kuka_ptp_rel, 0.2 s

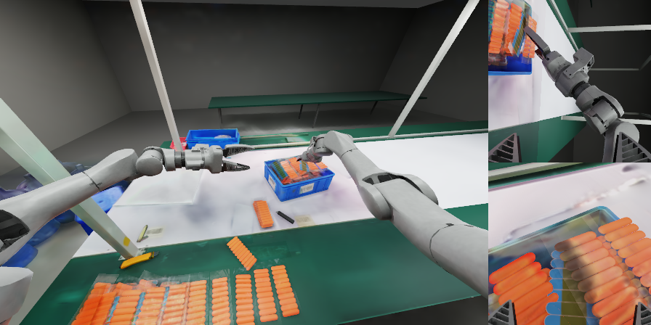R joints 1 -21 -19 -53 46 -53 -25, 834 -360 214, 69 -16 -71, -23 -97 0, 99. L joints 19 70 38 -106 -163 42 11, 536 21 426, 34 -92 -19, 8 -18 98, 81. Base. Camera 54 24 733, 83 3 -56, 2 -100 -2

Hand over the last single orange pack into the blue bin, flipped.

R: PTP_REL {A1 0.25, A2 -0.10, A3 0.34, A4 -0.77, A5 0.31, A6 -0.91, A7 -0.56}
R: GRIP(100.1)
L: GRIP(82.0)
